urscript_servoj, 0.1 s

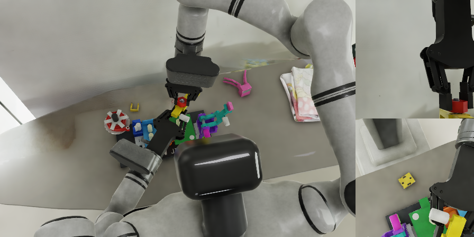R joints 109 81 -146 -43 -60 -97 69, 339 -8 211, -11 9 -99, 32 95 5, 24. L joints 3 -95 154 115 101 -28 -119, 326 3 173, 77 -64 -1, -64 -77 0, 22. Camera -61 85 870, 47 -9 -88, -20 -98 0
servoj([1.9015, 1.4112, -2.5493, -0.7545, -1.0444, -1.6866, 1.2002]) # right
rq_move(157) # right
servoj([0.0481, -1.6496, 2.6959, 1.9997, 1.7555, -0.4833, -2.0692]) # left
rq_move(165) # left

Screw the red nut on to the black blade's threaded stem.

servoj([1.9175, 1.4033, -2.5930, -0.7533, -1.0010, -1.6743, 1.6245]) # right
rq_move(177) # right
servoj([0.0495, -1.6504, 2.6946, 2.0038, 1.7543, -0.4829, -2.0653]) # left
rq_move(255) # left
